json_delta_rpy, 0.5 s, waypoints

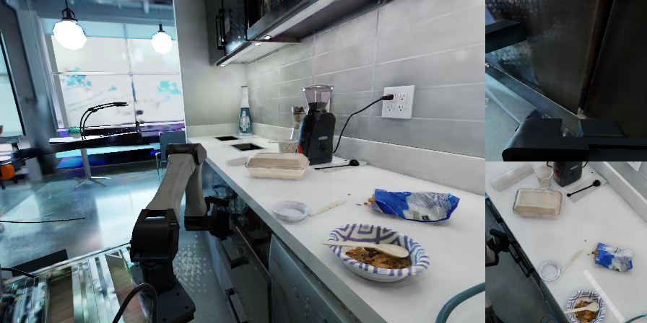R 377 329 -245, 88 22 -42, 25 -97 1, 0. Camera -103 -444 283, 58 78 -23, 80 -60 -4

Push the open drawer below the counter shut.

{"arm": {"position": {"x": 22.7, "y": -6.1, "z": -2.3}, "rotation": {"roll": 0.9, "pitch": -1.5, "yaw": -1.2}}}
